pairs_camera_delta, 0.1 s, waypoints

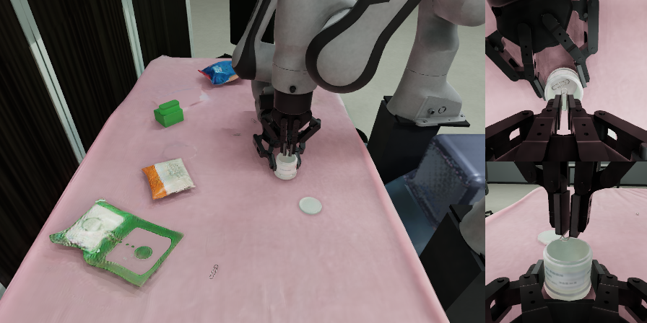R 103 3 753, 12 83 -55, -99 9 -10, 47. L 103 -32 704, 2 76 65, 98 12 -17, 7. Camera 507, 0 -77 -64

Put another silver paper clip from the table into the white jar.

R: position x=+0 y=+0 z=+0 rotation rx=+0.0 ry=+0.0 rz=+0.1 grip=-40 | L: position x=+3 y=-2 z=+3 rotation rx=-0.6 ry=-1.8 rz=-0.5 grip=-7
